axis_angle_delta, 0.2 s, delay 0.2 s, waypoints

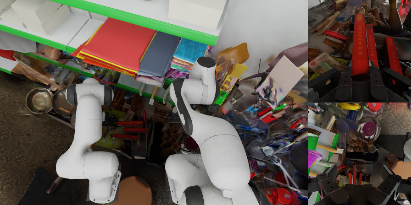R 329 -234 642, -2 1 -100, -100 0 2, 85. L 393 221 132, 5 -81 -58, -100 -6 0, 22. Camera -116 -45 1492, 46 0 -89, 2 -100 1

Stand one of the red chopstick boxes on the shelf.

left position: 0.1 0.9 5.1; rotation: -0.02 -0.01 1.00 10.5; gripper: 0.0
